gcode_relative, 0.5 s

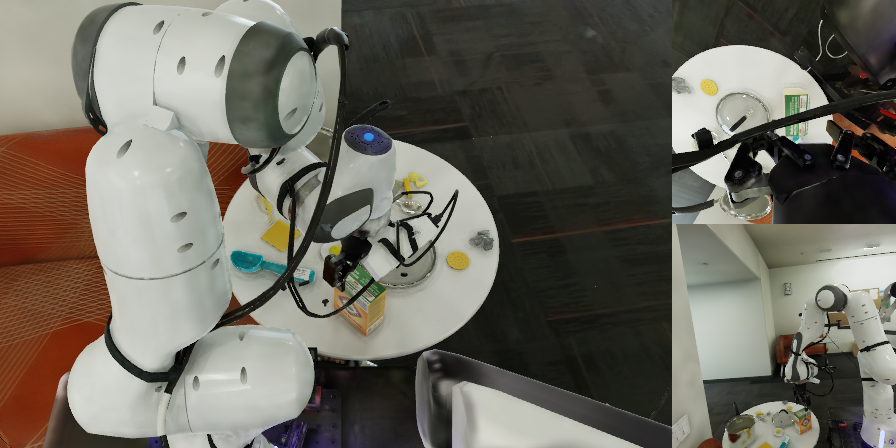R 355 -200 147, 1 0 -100, -65 76 0, 88. Camera -302 -147 1125, 62 -1 -78, -2 -100 0

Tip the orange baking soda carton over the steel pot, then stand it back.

G91 G1 X0.0 Y0.0 Z-27.8 A-0.2 B-0.3 C0.6 S88.1
